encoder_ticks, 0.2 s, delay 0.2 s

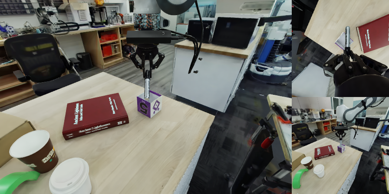R joints -18 31 29 -98 -19 125 82, 665 77 174, 1 -2 -100, 89 45 0, 22. Camera 420 530 408, 41 -72 -56, -88 -48 -2
1841,2401,2379,930,1829,3474,2979,22

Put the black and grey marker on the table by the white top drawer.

1832,2415,2420,887,1931,3498,2951,0
